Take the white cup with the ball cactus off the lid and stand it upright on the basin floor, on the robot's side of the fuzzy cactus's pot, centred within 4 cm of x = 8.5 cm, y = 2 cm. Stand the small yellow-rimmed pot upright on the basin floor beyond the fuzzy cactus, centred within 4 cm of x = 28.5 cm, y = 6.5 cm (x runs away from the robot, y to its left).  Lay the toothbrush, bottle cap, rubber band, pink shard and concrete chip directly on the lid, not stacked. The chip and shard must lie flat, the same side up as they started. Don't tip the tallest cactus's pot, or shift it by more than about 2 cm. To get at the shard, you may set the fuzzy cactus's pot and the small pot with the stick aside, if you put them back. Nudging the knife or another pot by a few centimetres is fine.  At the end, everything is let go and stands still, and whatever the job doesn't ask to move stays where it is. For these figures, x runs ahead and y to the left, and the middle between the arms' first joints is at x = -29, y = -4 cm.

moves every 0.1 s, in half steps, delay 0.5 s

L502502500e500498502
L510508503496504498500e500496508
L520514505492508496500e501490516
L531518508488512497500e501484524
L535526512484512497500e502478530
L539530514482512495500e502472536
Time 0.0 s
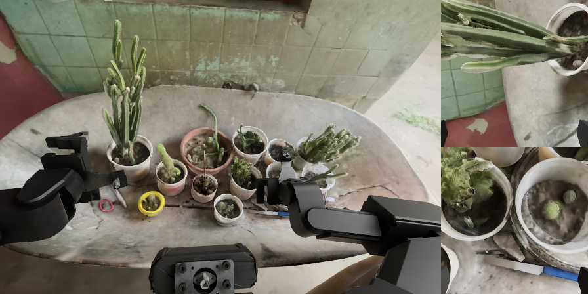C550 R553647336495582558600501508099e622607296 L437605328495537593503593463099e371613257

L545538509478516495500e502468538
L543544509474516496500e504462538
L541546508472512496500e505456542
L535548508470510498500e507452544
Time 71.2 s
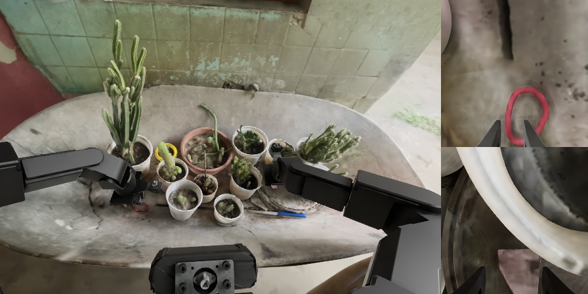C550 R562675361499594534600498509043e618603303 L450670333521598504491506401017e386582294

R495528452498480498500 L383404487498482502500
R500540474498494498500 L375406492500480502500
R507528490 L377408493500480500500
R508512500 L381412491498478500500
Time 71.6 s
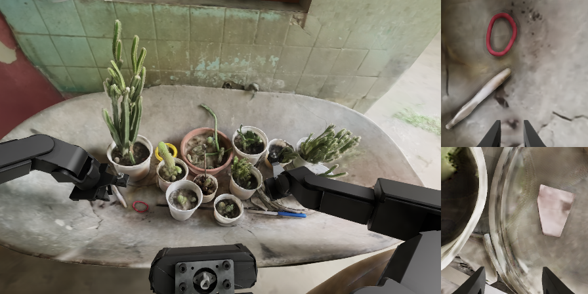C550 R559671346491595531594498534043e624597297 L433655327520598504494505400017e376572280

L406434496500482502500
L430452496502486500500
L465480492500492498500
L482492497500494500500
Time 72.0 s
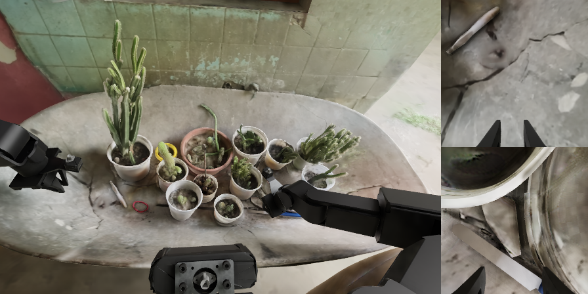C550 R557676335486595527587499549043e626598295 L410634322519598502501501400017e369564262

L492500495
L496498496
L498496498
L498496496
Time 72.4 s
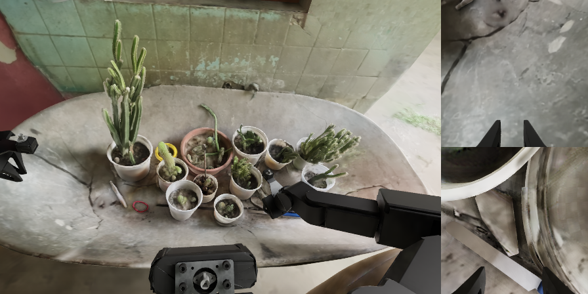C550 R557677335487595527588498548043e626598295 L395622321518598502508500400017e368559255

L498496496
L498498496
L498502496
hold
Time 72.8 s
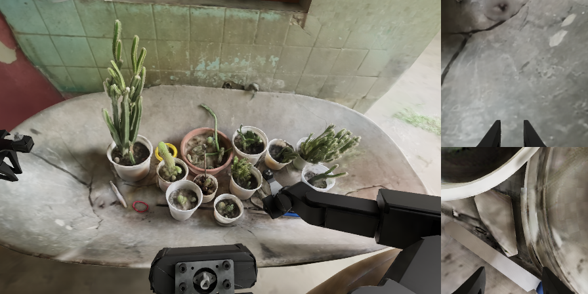C550 R557677335487595528587498549043e626598295 L393622321517598502510500401017e368559254

hold
hold
hold
R485502509505494510500
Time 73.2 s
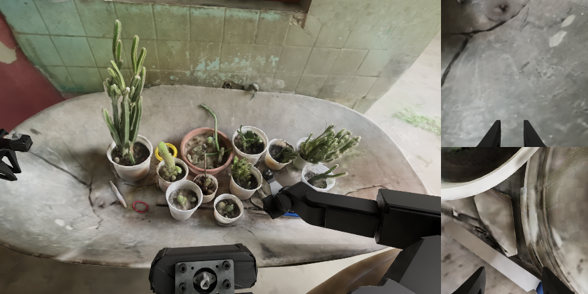C550 R557677335487595528587498549043e626598295 L393621321518598502511500401017e368559254

R471504520509490519500
R475506520509492521500
R479510517507492522500
R492508506501498512500
R508506504
R506502498
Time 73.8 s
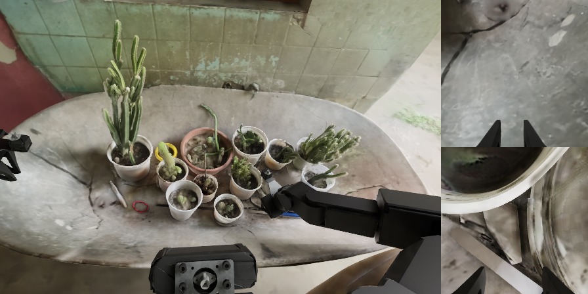C550 R555677337481593531585500552043e626598295 L393621320518598502511500401017e368559254

R504500498
R504500496
R504500498
R504502498
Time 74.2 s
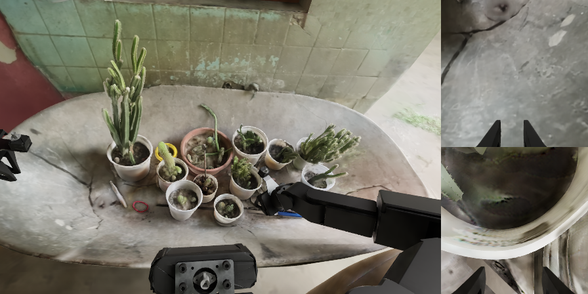C550 R550677340469589534582506558043e626600294 L393621320518598502511500401017e368559254

R504502498
R504502498
hold
hold
hold
